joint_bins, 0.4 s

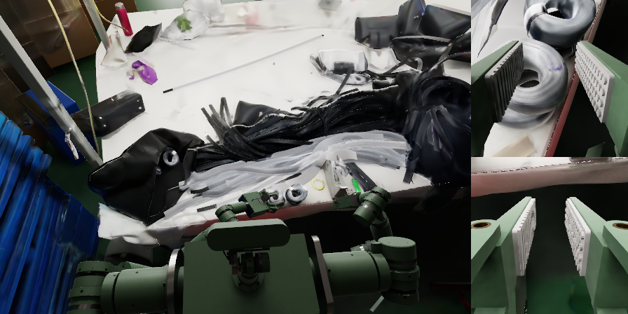R joints 123 -74 69 135 33 -139 -135, 318 -434 138, 29 1 -96, -2 -100 -2, 24. L joints -89 -119 153 -89 12 60 5, 394 -186 90, 36 -71 -60, -90 -44 -2, 41. Camera -124 30 1277, 54 -3 -84, -7 -100 -1

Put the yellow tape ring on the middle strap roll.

128 128 128 128 128 128 128 72 128 128 130 120 128 136 128 127
